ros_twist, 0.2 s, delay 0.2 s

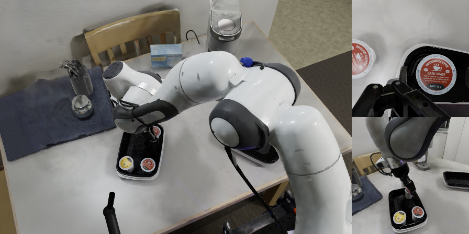R 596 179 61, -12 -26 -96, -94 34 3, 74. Camera -49 413 1159, 50 -25 -83, -45 -89 0

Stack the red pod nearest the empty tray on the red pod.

twist: {linear: {x: 0.005, y: 0.001, z: 0.000}, angular: {x: 0.00, y: -0.02, z: 0.00}}
gripper: {position: 0.034}
